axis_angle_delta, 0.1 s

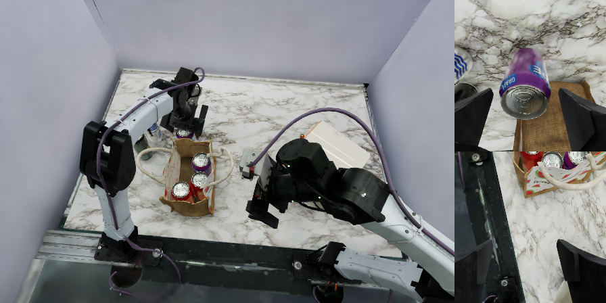R 121 -57 265, 14 72 -68, 98 -20 0, 88. L 401 179 102, 31 -4 -95, -15 -99 0, 90. Camera -83 5 855, 48 2 -88, 8 -100 2

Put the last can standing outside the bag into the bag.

right position: 0.0 0.0 0.0; gripper: 8.9
left position: 0.0 0.0 -0.3; rotation: -0.42 -0.91 0.01 1.1; gripper: 9.0
